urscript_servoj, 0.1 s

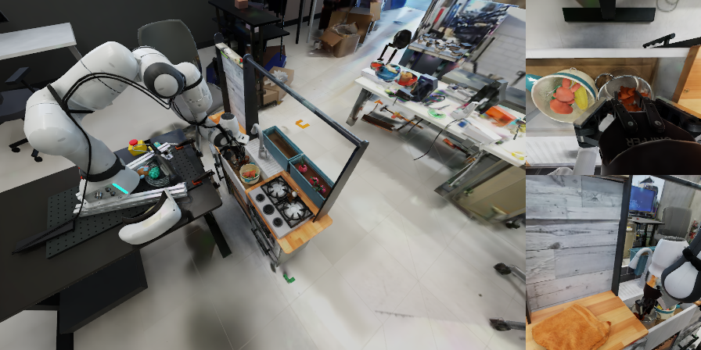R joints 5 66 1 -104 -11 174 13, 566 75 72, 5 0 -100, -5 100 0, 42. Camera 311 -704 995, 29 52 -81, 87 -49 -1
servoj([0.0862, 1.1468, 0.0159, -1.8127, -0.1934, 3.0291, 0.2353])
rq_move(136)

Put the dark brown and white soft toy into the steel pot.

servoj([0.0637, 0.8994, 0.0292, -2.0195, -0.1907, 2.9807, 0.2282])
rq_move(86)
